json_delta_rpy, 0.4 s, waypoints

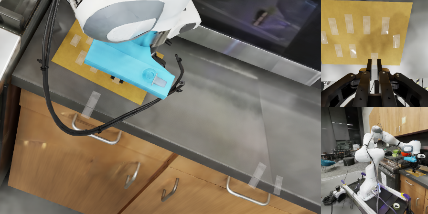R 440 -237 189, 1 0 -100, -47 -88 0, 13. Camera 3 2 1008, 39 -33 -86, -13 -95 30

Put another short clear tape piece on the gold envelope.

{"arm": {"position": {"x": 13.0, "y": 8.8, "z": -10.1}, "rotation": {"roll": 0.3, "pitch": 0.3, "yaw": -1.1}, "grip": 0.00}}
